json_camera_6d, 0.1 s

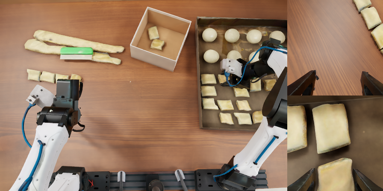R 319 -66 959, -56 18 81, 12 -95 29, 44. L -302 41 819, -55 -7 83, 51 -82 27, 52. Camera 919, -1 -29 -96
{"right": {"position": [0.319, -0.066, 0.959], "rotation": [-0.821, -0.260, -0.508, 0.121, -0.949, 0.290], "gripper": 0.044}, "left": {"position": [-0.302, 0.041, 0.819], "rotation": [-0.661, -0.573, -0.485, 0.512, -0.816, 0.266], "gripper": 0.052}}

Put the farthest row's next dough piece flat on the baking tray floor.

{"right": {"position": [0.319, -0.076, 0.932], "rotation": [-0.834, -0.232, -0.501, 0.121, -0.962, 0.245], "gripper": 0.045}, "left": {"position": [-0.302, 0.041, 0.819], "rotation": [-0.661, -0.573, -0.485, 0.513, -0.816, 0.266], "gripper": 0.053}}
